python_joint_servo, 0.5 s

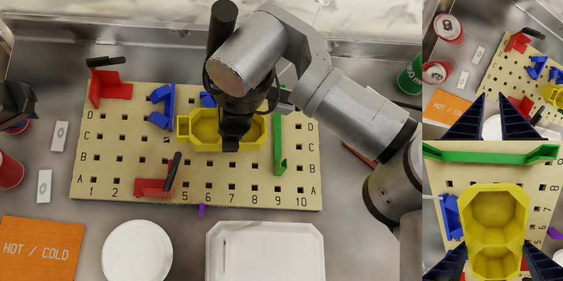R joints -91 -30 67 -65 -86 86 51, 444 -26 119, 1 0 -100, -100 -8 -1, 77. L joints -45 90 -20 -116 90 84 18, 392 305 239, 34 -7 -94, 46 -86 23, 24. Camera 149 13 857, 34 -2 -94, 5 -100 3
right.servo_j([-1.589, -0.520, 1.171, -1.129, -1.495, 1.501, 0.889])
right.gripper.move(0.077)
left.servo_j([-0.792, 1.572, -0.349, -2.017, 1.574, 1.461, 0.323])
left.gripper.move(0.024)

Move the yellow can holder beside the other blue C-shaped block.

right.servo_j([-1.567, -0.485, 1.184, -1.094, -1.477, 1.472, 0.951])
right.gripper.move(0.036)
